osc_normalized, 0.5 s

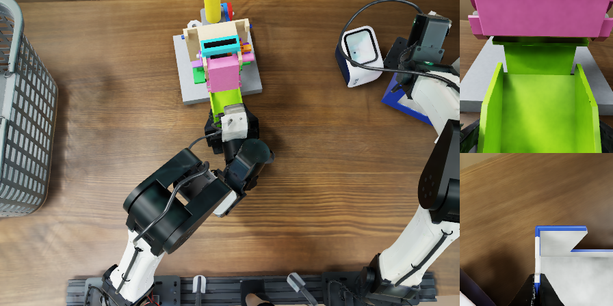R 520 -389 100, 62 -36 -70, -50 -87 0, 3. L 398 40 63, 96 15 -24, 16 -99 2, 71. Camera 44 41 903, 29 0 -96, -2 -100 0

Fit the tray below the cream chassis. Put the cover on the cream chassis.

[0.000, 0.000, 0.000, 0.000, 0.000, 0.000, 1.00, 0.017, 0.001, 0.000, 0.000, 0.000, 0.000, 0.40]
